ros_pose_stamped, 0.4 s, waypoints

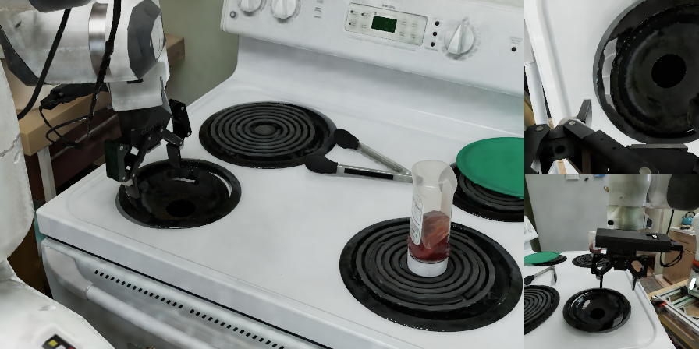R 511 30 54, 7 -4 -100, 89 -44 8, 87. Camera -429 -316 687, 83 16 -53, 19 -98 0
pose: {position: {x: 0.5115, y: 0.0300, z: 0.0542}, orientation: {x: 0.849, y: 0.527, z: 0.016, w: 0.036}}
gripper: {position: 0.0874}

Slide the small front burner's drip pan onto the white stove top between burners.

pose: {position: {x: 0.5304, y: 0.0504, z: 0.0510}, orientation: {x: 0.831, y: 0.556, z: 0.015, w: 0.023}}
gripper: {position: 0.0706}
